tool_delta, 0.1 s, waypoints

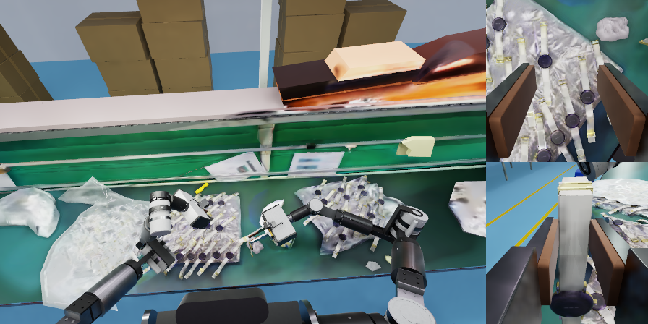R 15 910 424, -90 24 -36, -38 0 93, 17. L -159 838 489, 34 89 31, 62 4 -78, 35. Camera 1146, -2 73 68, 100 2 0

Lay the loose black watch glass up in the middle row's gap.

R501501500500500500494 L528635525483499527499
